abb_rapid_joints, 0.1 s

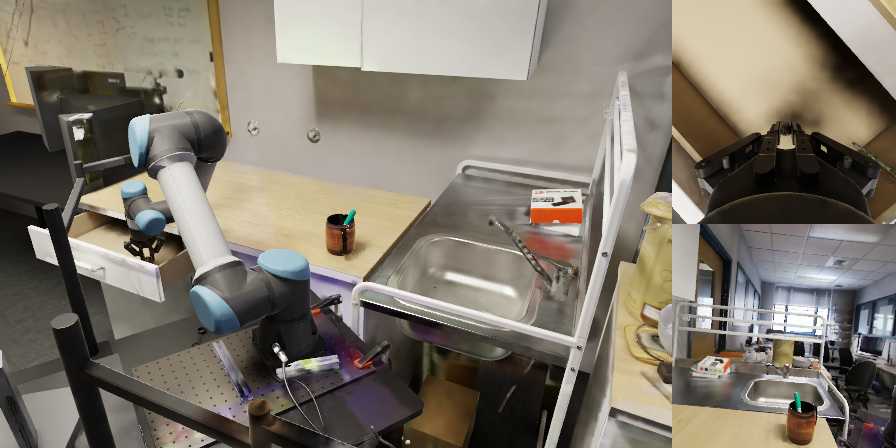R joints -83 -44 93 -152 -94 16, 694 201 -91, 23 -4 -97, -16 -99 0, 16. Camera -890 395 748, 77 -46 -44, -51 -86 0
MoveAbsJ [-83.3,-43.9,93.4,-152.1,-93.6,15.7], vmax, fine, tool0;
g_MoveTo 16.2;

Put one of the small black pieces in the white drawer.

MoveAbsJ [-83.4,-43.7,93.5,-152.4,-93.5,15.7], vmax, fine, tool0;
g_MoveTo 0.2;
